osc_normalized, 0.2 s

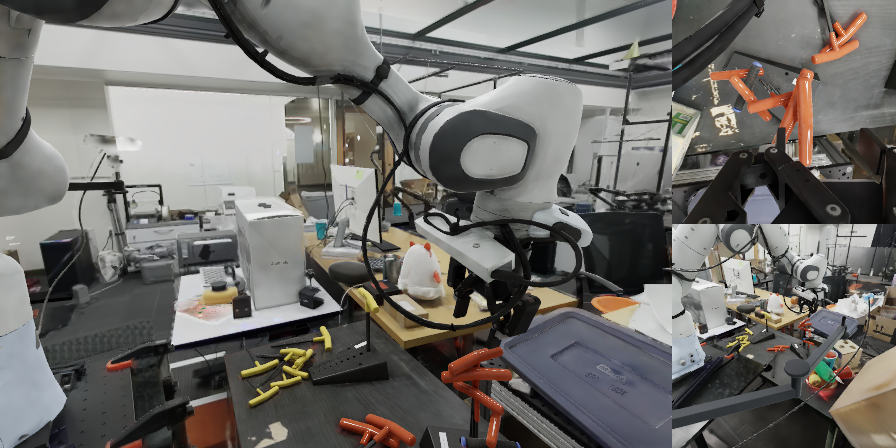R 592 -326 311, 5 22 -98, 24 94 22, 66. Camera 162 -579 570, 56 81 -20, 82 -57 -2

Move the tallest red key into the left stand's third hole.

[0.002, 0.007, -0.081, 0.003, 0.003, 0.026, 0.31]
